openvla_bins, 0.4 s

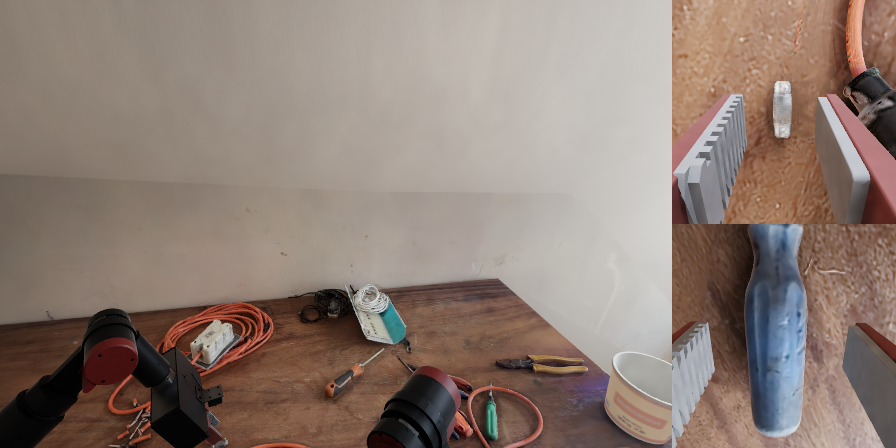R 5 458 404, -16 89 43, 35 -35 87, 50. L -229 382 595, 30 81 50, 46 34 -82, 26. Base. Camera 632, 0 -93 -38

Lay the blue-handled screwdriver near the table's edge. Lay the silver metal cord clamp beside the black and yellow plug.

127 101 118 130 128 128 255 118 105 113 128 129 128 255 128 128 128
